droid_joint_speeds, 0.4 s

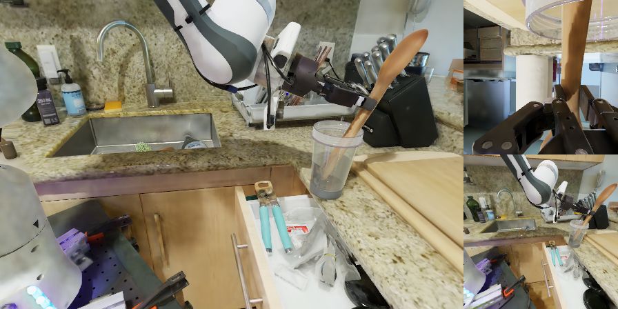R joints -42 0 28 -137 -116 135 139, 569 -265 218, 53 -79 -31, 83 56 0, 22. Camera 38 -435 359, 62 63 -46, 72 -70 1

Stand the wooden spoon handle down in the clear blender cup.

[0.00, -0.01, 0.00, 0.00, 0.00, 0.00, 0.00, 1.00]
